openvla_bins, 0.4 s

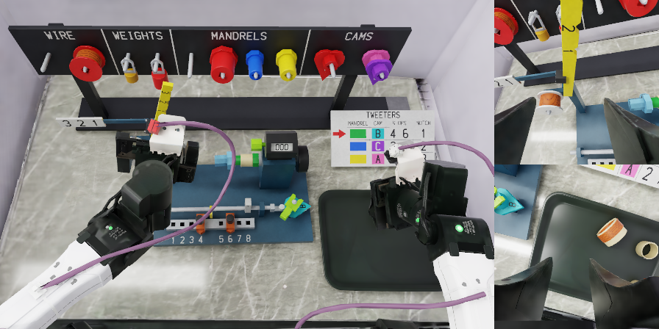R 283 87 819, -20 -20 96, 96 -25 15, 47. L -169 -43 752, -5 -80 60, 96 11 24, 86. Camera 951, 3 -46 -89

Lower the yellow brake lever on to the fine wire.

128 128 128 128 128 128 135 137 102 122 137 138 128 255
